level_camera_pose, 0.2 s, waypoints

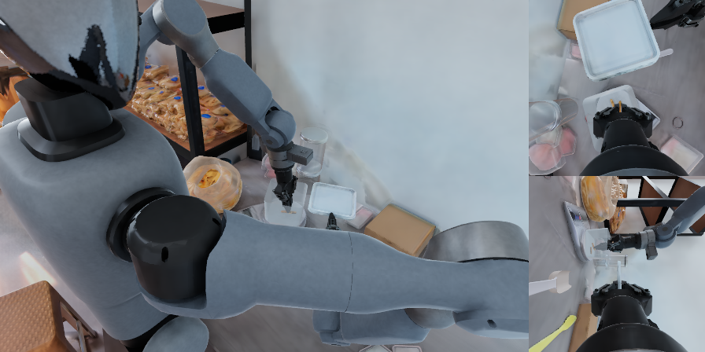R 189 620 653, 13 -1 99, 0 -100 -1, 9. L 87 718 788, 15 99 0, -53 8 -84, 7. Camera 787, 1 60 80, 100 -1 0
R547655413513499599500400499009 L522680447515599500447508416007

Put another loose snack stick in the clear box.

R547655413513500599500400500000 L523681447515599500447508415015
